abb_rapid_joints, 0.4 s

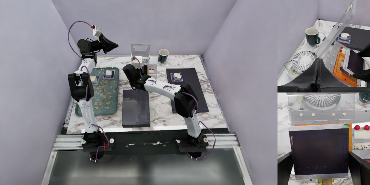R joints 50 122 99 -11 53 24, 442 42 171, 93 -12 -35, -10 -99 7, 87. L joints 5 130 110 62 77 -42, 543 184 321, 27 -96 12, -96 -26 3, 0. Camera -111 45 851, 49 -1 -87, -1 -100 0
T_ROB_R: MoveAbsJ [50.4,121.8,99.2,-11.3,52.5,23.9], vmax, fine, tool0;
T_ROB_R: g_MoveTo 87.4;
T_ROB_L: MoveAbsJ [5.1,130.4,109.6,61.6,76.6,-41.5], vmax, fine, tool0;
T_ROB_L: g_MoveTo 0.0;

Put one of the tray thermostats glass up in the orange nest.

T_ROB_R: MoveAbsJ [50.0,122.3,100.4,-13.4,54.2,23.8], vmax, fine, tool0;
T_ROB_R: g_MoveTo 68.0;
T_ROB_L: MoveAbsJ [5.1,130.2,109.6,62.9,76.1,-42.5], vmax, fine, tool0;
